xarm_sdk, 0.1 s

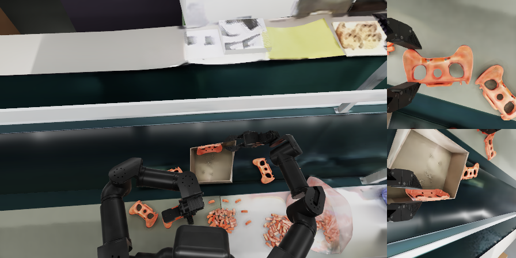R 582 -135 136, 5 73 -68, 94 19 28, 25. L 236 48 66, 0 1 -100, 92 38 0, 68. Camera 61 22 1287, 46 2 -89, 7 -100 1
right.set_servo_cartesian([582.0, -135.3, 136.1, 158.1, -42.4, 116.8])
right.set_gripper_position(199)
left.set_servo_cartesian([236.0, 48.4, 66.1, 179.9, -0.4, 112.4])
left.set_gripper_position(539)

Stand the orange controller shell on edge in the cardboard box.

right.set_servo_cartesian([570.1, -136.6, 144.6, 155.1, -41.3, 118.8])
right.set_gripper_position(346)
left.set_servo_cartesian([243.4, 46.2, 74.1, 180.1, -2.5, 120.4])
left.set_gripper_position(393)
